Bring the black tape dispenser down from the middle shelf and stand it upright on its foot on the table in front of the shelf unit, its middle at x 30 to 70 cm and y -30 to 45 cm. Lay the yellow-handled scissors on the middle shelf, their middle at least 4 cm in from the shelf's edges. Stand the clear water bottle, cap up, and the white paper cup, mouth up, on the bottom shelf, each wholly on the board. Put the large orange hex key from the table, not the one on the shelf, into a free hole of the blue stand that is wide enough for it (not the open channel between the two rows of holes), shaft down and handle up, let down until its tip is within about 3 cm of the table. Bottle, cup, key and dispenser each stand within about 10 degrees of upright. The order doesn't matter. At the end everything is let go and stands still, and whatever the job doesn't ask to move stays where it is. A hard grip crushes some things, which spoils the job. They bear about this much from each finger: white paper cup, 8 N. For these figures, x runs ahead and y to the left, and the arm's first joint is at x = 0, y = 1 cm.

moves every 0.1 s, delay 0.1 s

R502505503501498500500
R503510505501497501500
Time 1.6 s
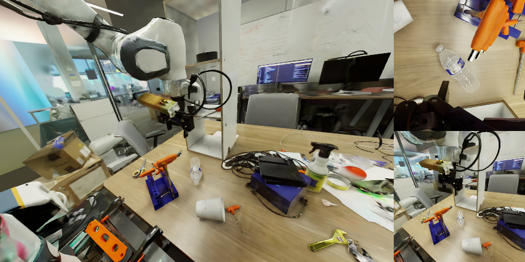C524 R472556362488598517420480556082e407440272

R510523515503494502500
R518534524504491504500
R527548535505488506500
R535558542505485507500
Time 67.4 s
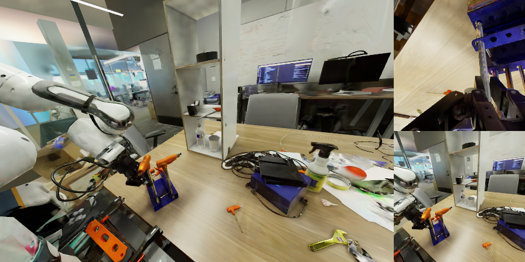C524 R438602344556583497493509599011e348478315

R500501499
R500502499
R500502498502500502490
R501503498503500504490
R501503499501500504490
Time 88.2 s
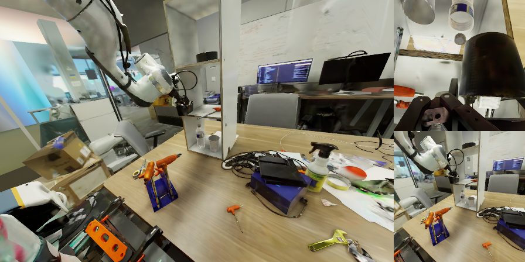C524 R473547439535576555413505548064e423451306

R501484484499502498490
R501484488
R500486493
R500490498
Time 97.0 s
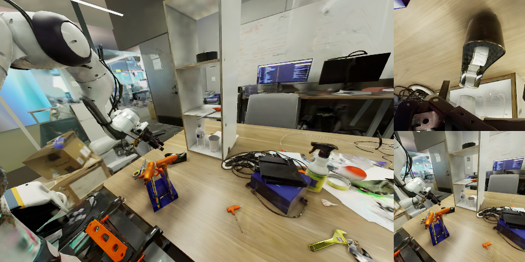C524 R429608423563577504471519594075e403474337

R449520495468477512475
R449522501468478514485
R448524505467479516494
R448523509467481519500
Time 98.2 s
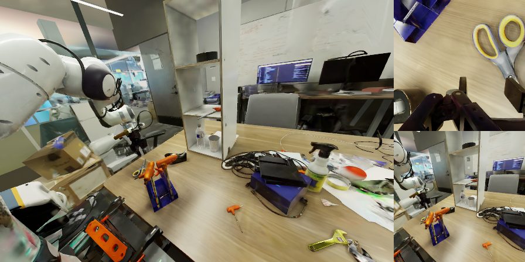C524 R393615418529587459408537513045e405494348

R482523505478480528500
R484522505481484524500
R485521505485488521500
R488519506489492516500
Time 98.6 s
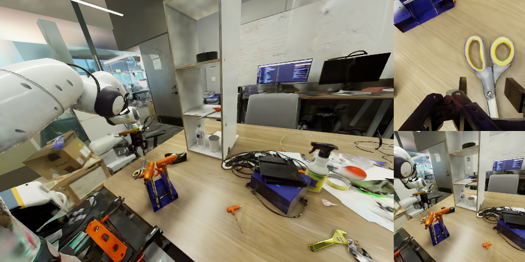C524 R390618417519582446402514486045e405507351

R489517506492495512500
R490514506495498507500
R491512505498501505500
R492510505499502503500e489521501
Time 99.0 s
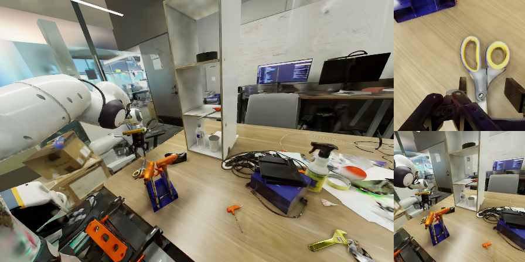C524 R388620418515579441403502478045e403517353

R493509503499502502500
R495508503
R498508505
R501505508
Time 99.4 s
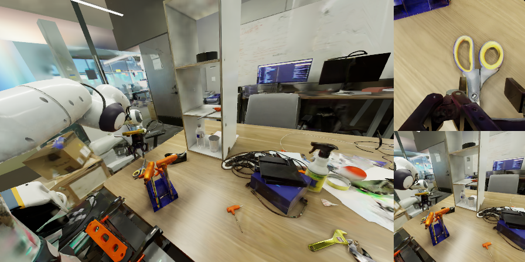C524 R386622417513578439402499478045e401520353

R503499509
R504495508
R503494505
R502496502
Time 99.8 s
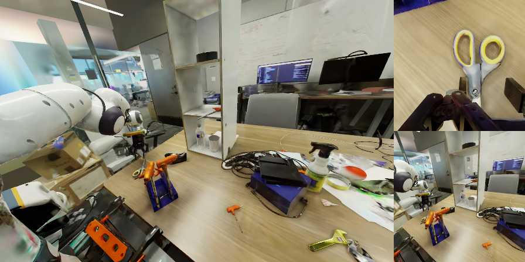C524 R386623419513579439402500479045e399523353

R501498499
R501500498
R501500497
R501500498
R500500498
R500500498
R500500498
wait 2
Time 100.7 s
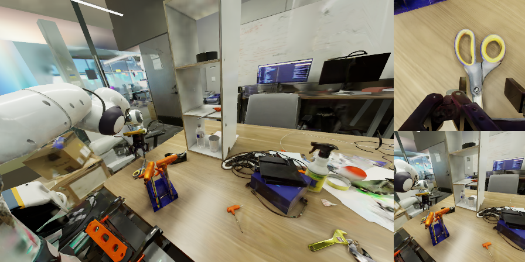C524 R386622419513579440402500480045e399523353

hold
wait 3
R502505498
R503511496
R504524493499500500500
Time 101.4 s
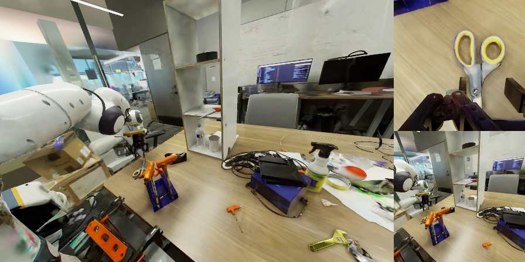C524 R386622418513578439402500479045e399523353

R504535492e501516499
R502540494
R500543495
R498537497
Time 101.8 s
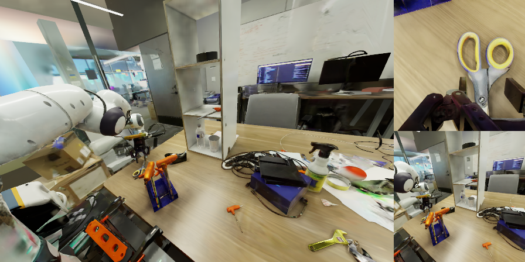C524 R388629415514577437402501479045e400525353

R498530499
R497520502
R497514504
R497510506
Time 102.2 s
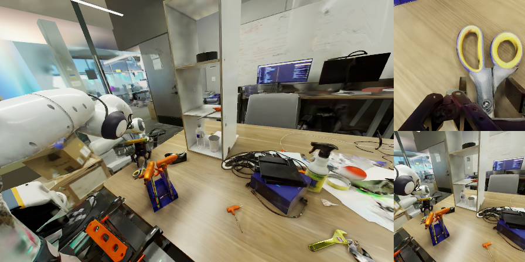C524 R389635413514576437402501479045e400528353

R497509506
R497509506502500501460
R497509506502500501460
R498509505502500501460
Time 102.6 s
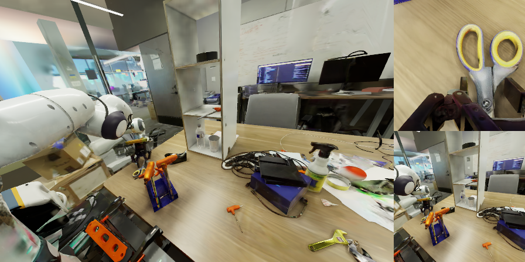C524 R388636413514577437402500479038e400528353

R498507504502500501467
R499501503501500501476
R499496502501501500479
R501482500502506499479
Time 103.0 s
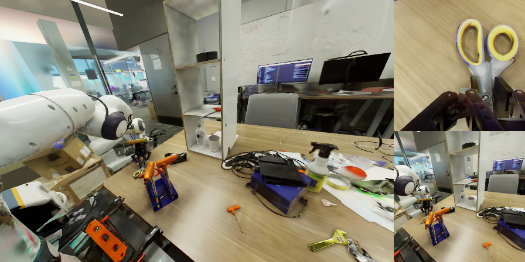C524 R388636414514577438402500479021e401528353

R504468499502511498479
R507461495502518496490
R509456489501523495490
R508462487500520496490
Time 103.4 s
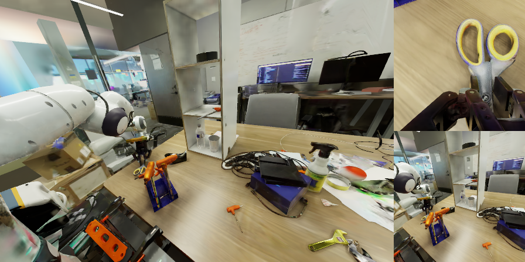C524 R390632416509579439401503488021e403523353

R505471485500516496490e520454495
R501480485499510497490e512465496
R497487486499506497490
R497490488499503497490
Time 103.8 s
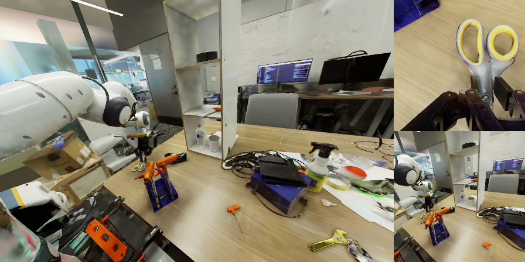C524 R392626415501579439400504503021e409515352

R498491490499502497490
R500490491499502498490
R501490492499502498490
R501490493
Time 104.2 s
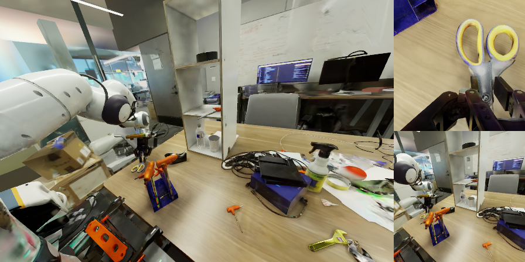C524 R392626414501579439400505505021e409513352

R500493494
R499497495
R499501497
R499503498
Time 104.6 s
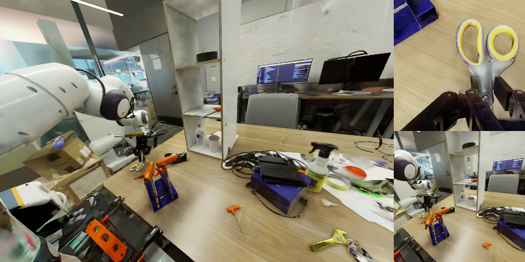C524 R392623412502579439400507506021e410510352

R500503500
R500502501
R500501502
R499501503
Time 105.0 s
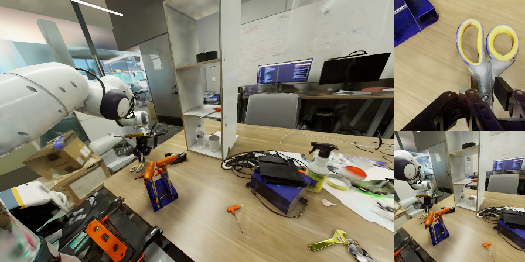C524 R392623411502579438400507506021e410509351

R499501502
R499501502
R499501502
R499501502
R502497503501503500490
R505493503501506499490
R514482504502515498490
R522471504503523496490
R532459503504532495490
R539450500505537494490
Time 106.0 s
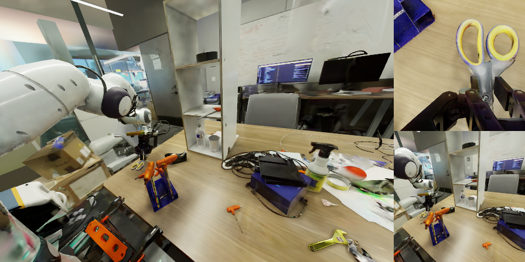C524 R395620414494580441403508521021e414507350

R543446496505540493490
R543444491504541492490
R542445488503542492490
R542447486503542492490
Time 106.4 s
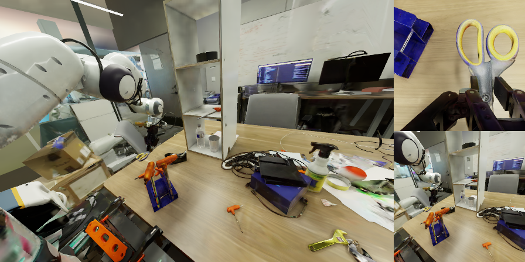C524 R408605418475584452420510559021e425493344

R543448485502542492490
R544449484502542492490
R547448483501542492490e500441454
R549448483501542493490e496445455
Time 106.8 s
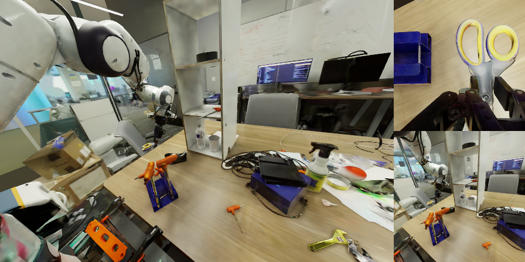C524 R422590419463588469453511588021e431478333

R552447482500542493490
R554447481499542494490
R557449482499542496490
R559451484499543497490
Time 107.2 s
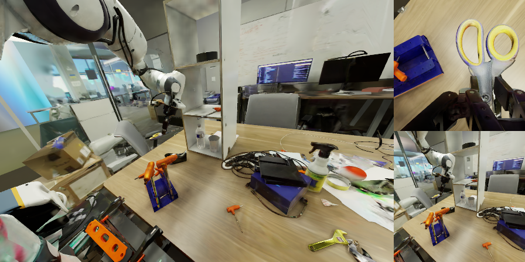C524 R440575417458590488495511599021e432465321

R559456490499543498490
R557461496500543499490
R552467506502543500490
R548472514503543501490
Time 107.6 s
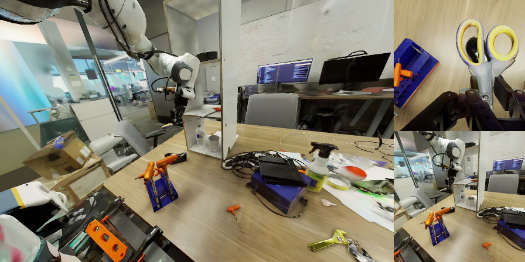C524 R461561416459591508539510592021e432459313

R543478522505542501490
R539482528506541502490
R534487532507538502490
R530491535507537502490
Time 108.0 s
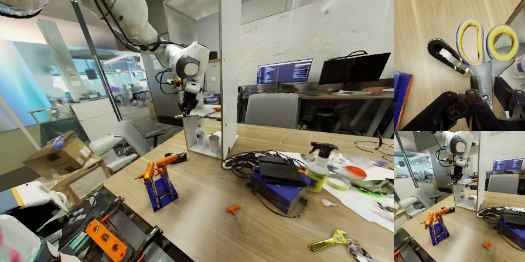C524 R477553424467589531574504567021e433457310

R528494538508535502490
R526498541508535502490
R526501546509534502490
R526503549509534502490
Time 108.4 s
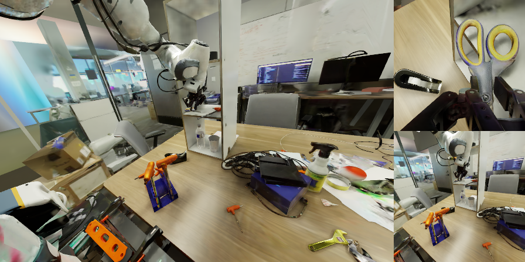C524 R487549435481585550594500535021e433458311

R525505554508532502490
R526505558508529502490
R520508559506521502490
R515513558504514501490
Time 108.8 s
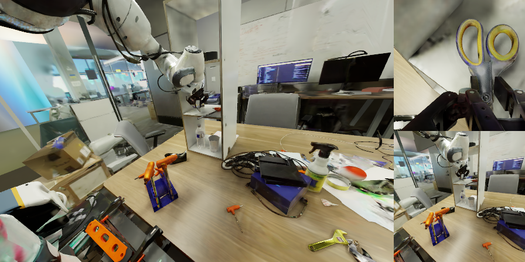C524 R495548448498580560600499503021e432462317

R510519550502507501490
R509524543501503500490
R507525531
R507523522
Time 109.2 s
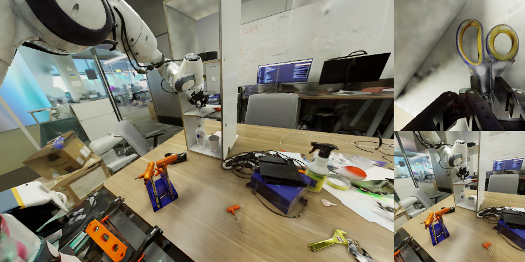C524 R497552460502578563600502495021e434470325

R505518515
R503513512
R501510510
R500509509
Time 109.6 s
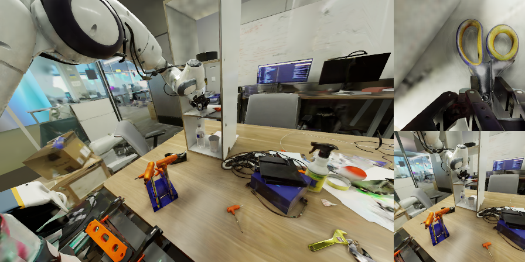C524 R498557462502578563600502494021e435474328

R500509508
R499510507
R499508507
R498508507
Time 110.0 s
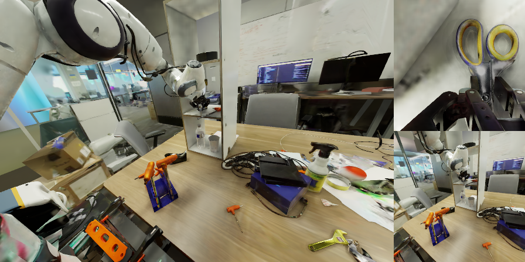C524 R499558463503578563600501494021e436475329

R498508507499499499520
R498508507499499499520
R498508507499499499520
R498507506499499499513
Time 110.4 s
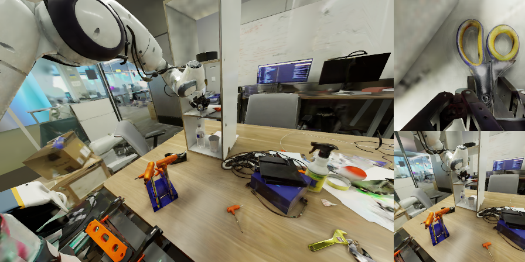C524 R499558463503578563600501494033e436476329

R499505504
R500502503
hold
hold
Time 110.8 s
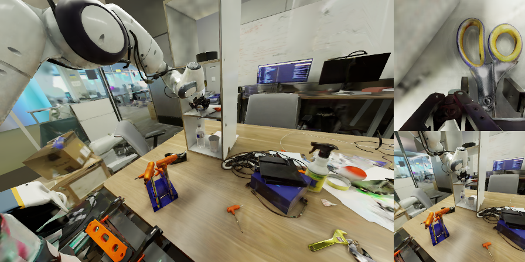C524 R498560465503578562600500495041e436477330

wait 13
R500500498
R500500498
R500500498
R500500498
R500495496
R500489494
R499478482
R498467470
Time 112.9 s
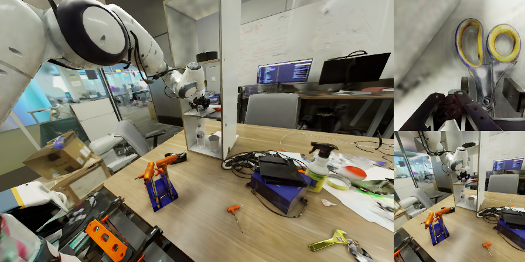C524 R499559465503578563600500495041e436477330

R496465459
R493466452
R490475456
R489483463
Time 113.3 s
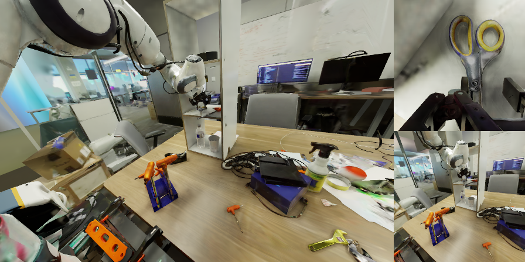C524 R500552457504578562600500493041e435470324

R489490475
R491493485
R493494492
R495493495
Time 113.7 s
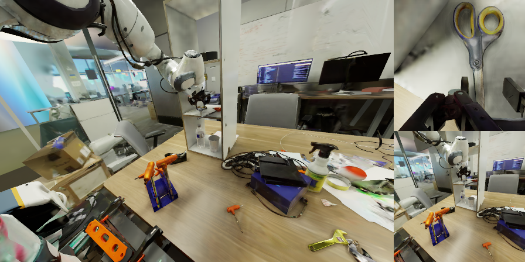C524 R498551450504579561600500494041e433464320

R497492497
R498491497
R499491497
R500493498
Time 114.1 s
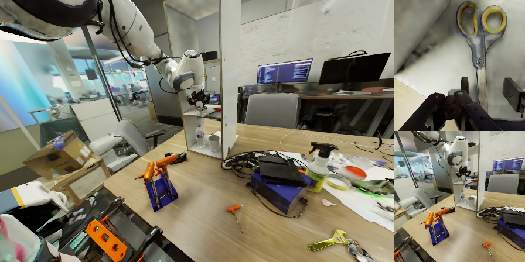C524 R497550450503579562600501495041e433463319

R500497498
hold
R501502500
R502502501
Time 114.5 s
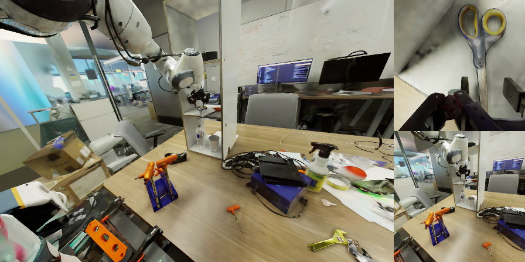C524 R497548449502578562600501495041e432462318

R502501502
R502500502
R502501502
R502501502
R501501502
R501501502
R501501502
R501501502
R501501502
R501501502
R501501502
R501501502
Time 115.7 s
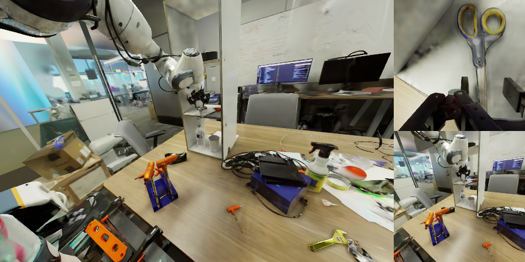C524 R497549449503578562600500495041e432462318

hold
R501499502
R501499502
R501499502
hold
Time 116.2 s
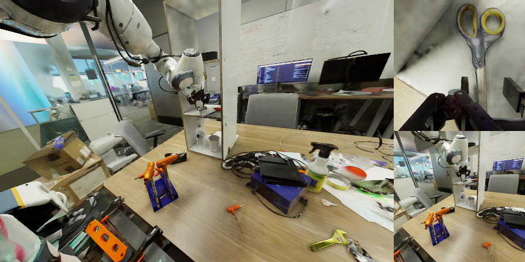C524 R497549449503578562600500495041e432462318

done
